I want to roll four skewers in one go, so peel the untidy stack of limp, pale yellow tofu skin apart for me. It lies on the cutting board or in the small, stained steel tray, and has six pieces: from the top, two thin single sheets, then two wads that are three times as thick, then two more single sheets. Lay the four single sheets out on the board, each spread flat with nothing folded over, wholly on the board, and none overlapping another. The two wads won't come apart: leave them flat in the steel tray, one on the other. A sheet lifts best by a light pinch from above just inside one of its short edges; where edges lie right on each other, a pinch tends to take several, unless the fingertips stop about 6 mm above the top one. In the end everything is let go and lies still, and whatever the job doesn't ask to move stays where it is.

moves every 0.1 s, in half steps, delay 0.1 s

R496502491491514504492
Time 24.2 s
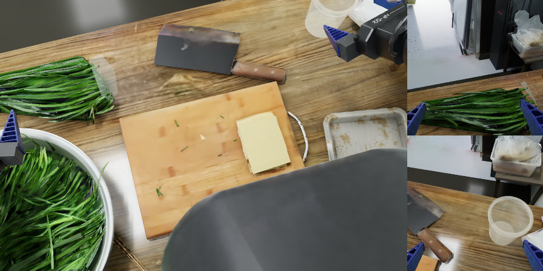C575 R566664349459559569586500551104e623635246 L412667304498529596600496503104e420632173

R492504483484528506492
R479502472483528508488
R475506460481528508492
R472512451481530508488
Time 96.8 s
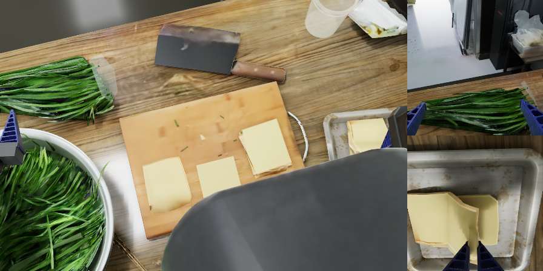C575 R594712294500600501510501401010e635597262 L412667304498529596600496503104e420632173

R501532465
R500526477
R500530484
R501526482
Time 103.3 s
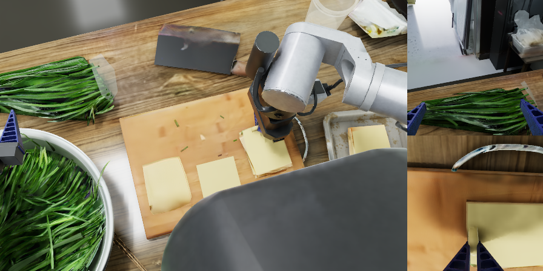C575 R533716312500600500532500405009e594631285 L412667304498529596600496503104e420632173

hold
hold
R503472497
R504446493
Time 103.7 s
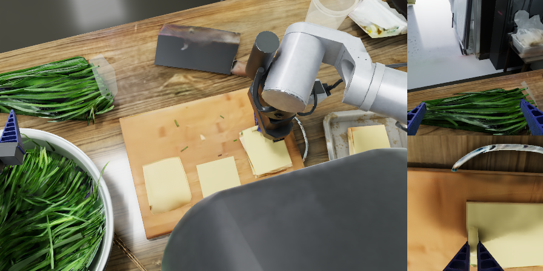C575 R534715311500600499532499405009e595630286 L412667304498529596600496503104e420632173

R504428485
R506422470
R511428459
R512434456
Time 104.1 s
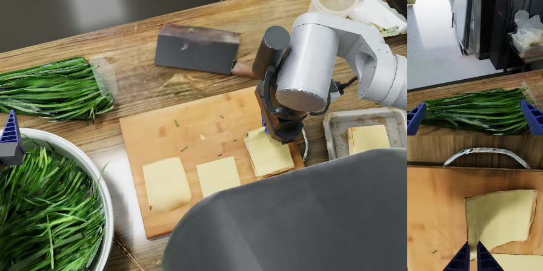C575 R536700306500600500532500405009e600626286 L412667304498529596600496503104e420632173

R513448458
R510458463
R508466471
R506468479e513468512
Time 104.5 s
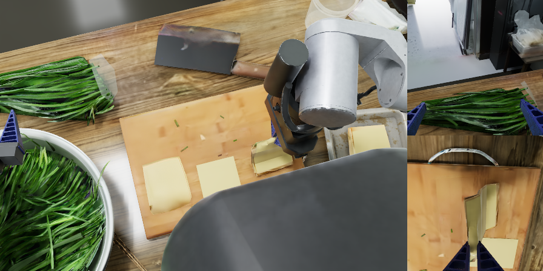C575 R538691298500600500532500405009e605622286 L412667304498529596600496503104e420632173

R505464489e510460517
R503462497
R500478500
R499492502
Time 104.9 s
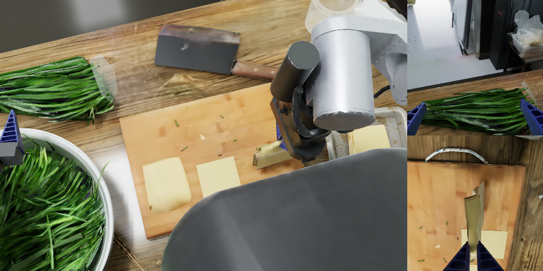C575 R539685296500600500532500405009e607617288 L412667304498529596600496503104e420632173

hold
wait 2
R503490488
R508484477
R512488462
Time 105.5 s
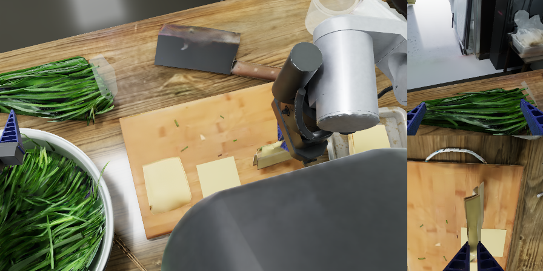C575 R540683294500600500532500405009e608616288 L412667304498529596600496503104e420632173

R517496451e520478495
R519500445e522476495
R519500443
R510512463
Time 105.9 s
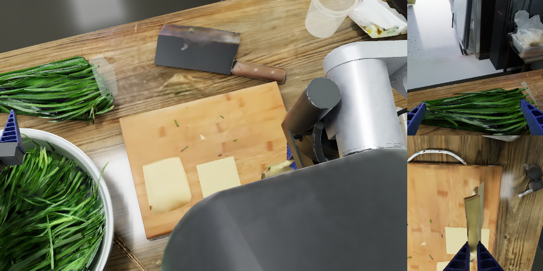C575 R543682283499600500532500405009e611613286 L412667304498529596600496503104e420632173

R505524483
R496536509
R490544528e488510505
R486546544e481510509
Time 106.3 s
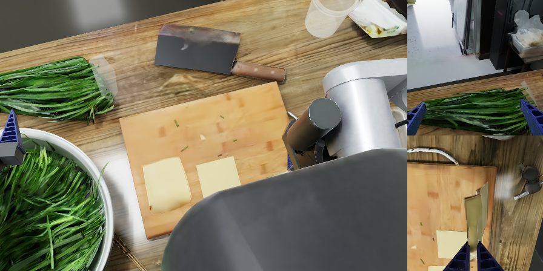C575 R543689284499600500533500405009e611615285 L412667304498529596600496503104e420632173

R484542554
R487530540
R487530540
R483538549
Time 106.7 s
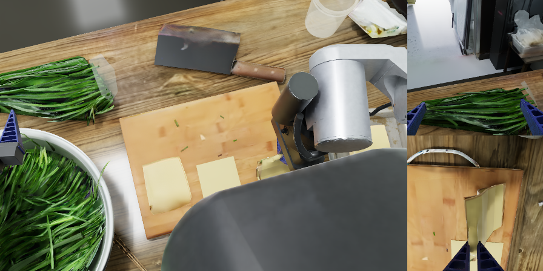C575 R540696293499600500533500406009e608618287 L412667304498529596600496503104e420632173

R486534544
R487538542
R484548545
R487546542
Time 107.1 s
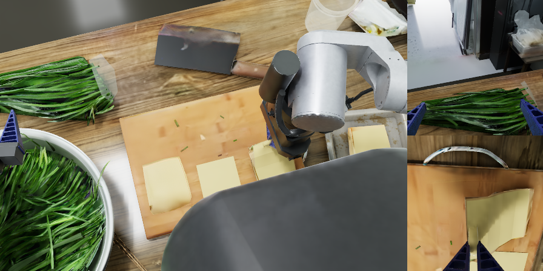C575 R536705303499600500533500406009e602621288 L412667304498529596600496503104e420632173

R490540537
R489538532
R493534527e476522498
R496518515
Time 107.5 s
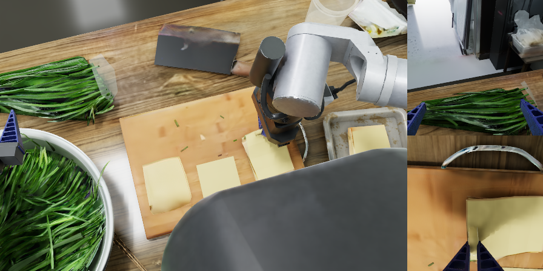C575 R534712310499600500533500406009e598625289 L412667304498529596600496503104e420632173

R497516510
R496520509
R497520510
R498514506
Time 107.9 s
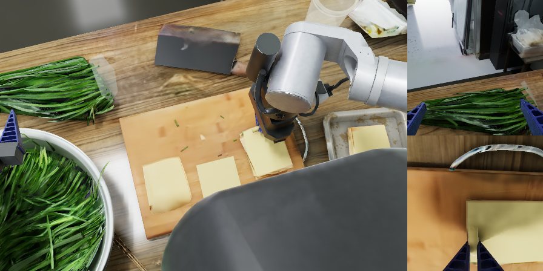C575 R533716311499600500532500405009e595627288 L412667304498529596600496503104e420632173

R499512504
R497512503
R499508502
R500502500500500500514
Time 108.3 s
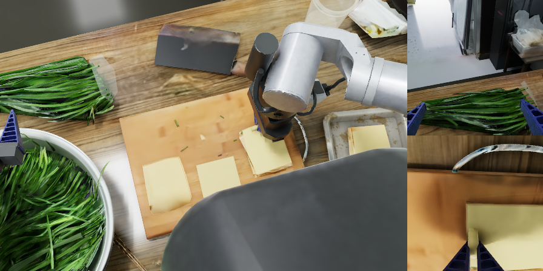C575 R533717312500600500532500405009e594628288 L412667304498529596600496503104e420632173

R500498500500500500513
R501494496500500500508
R502490494
R501494498
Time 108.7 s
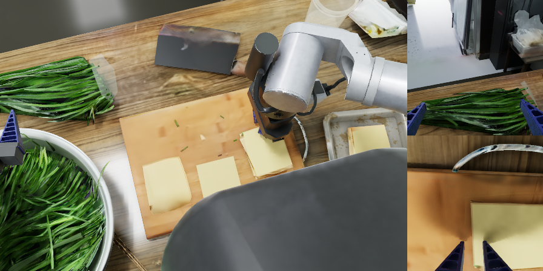C575 R533716312500600500532500405021e595627288 L412667304498529596600496503104e420632173

hold
hold
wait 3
R501500496
R501500490
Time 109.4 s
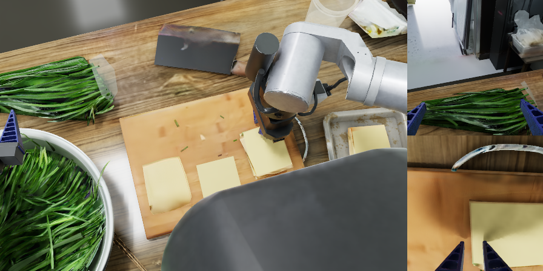C575 R533716312499600500532500405021e595627288 L412667304498529596600496503104e420632173

R500500492500498500495
R501500496500498500495
R502502499501500498494
R501502498501500498494
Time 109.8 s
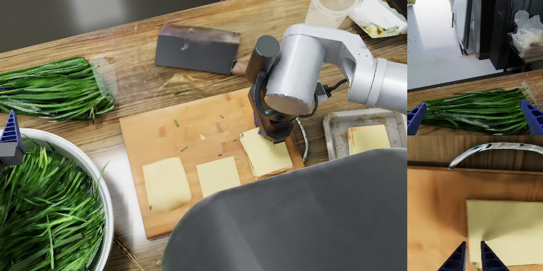C575 R533716311500600500532500405016e595627288 L412667304498529596600496503104e420632173

R501500498498500499494
R501500498500500500495
R500500500500500500495
R501500498500500500495
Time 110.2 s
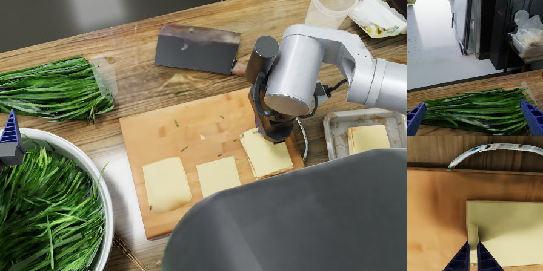C575 R533716311500600500533500406009e595627288 L412667304498529596600496503104e420632173

R500500500500500500495
R500500500500500500495
R500500500500500500507
hold
hold
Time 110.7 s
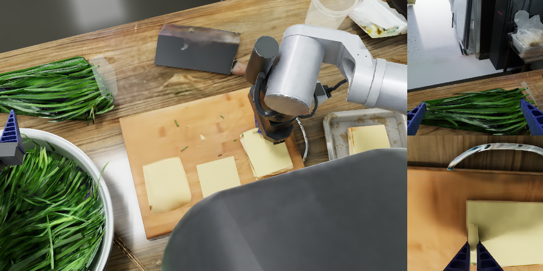C575 R533716311500600500533500405009e595627288 L412667304498529596600496503104e420632173

hold
hold
R501474496
R502446492
R505426483
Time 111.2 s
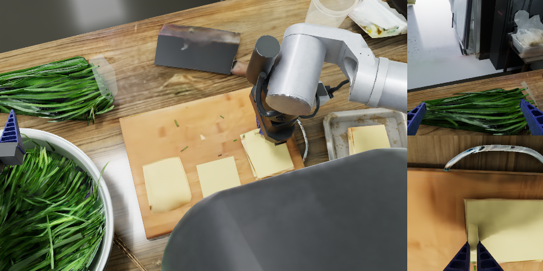C575 R534711309500600500532499405009e597625288 L412667304498529596600496503104e420632173

R508422471
R510428461
R510434455
R511448457
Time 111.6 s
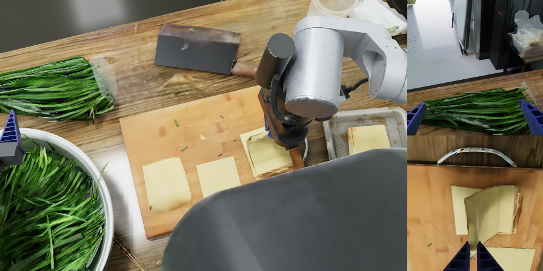C575 R537696302500600500532500405009e603619289 L412667304498529596600496503104e420632173

R510460463
R508466471
R506468479
R503464488
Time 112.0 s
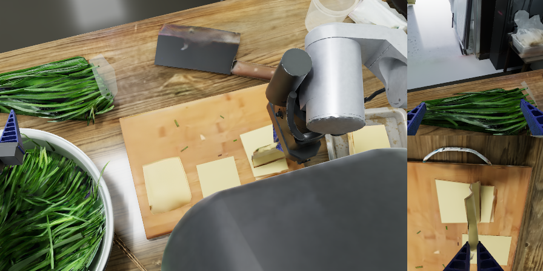C575 R539689295500600500532500405009e606616289 L412667304498529596600496503104e420632173

R501460496
R499476502
R499492504
hold
